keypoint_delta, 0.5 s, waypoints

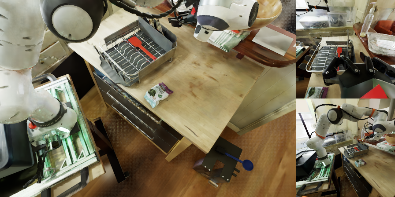R 123 479 663, -55 50 67, 77 -1 64, 57. Camera 777, 0 89 46, 100 0 0

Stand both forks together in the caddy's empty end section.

R494496493496503493502504500
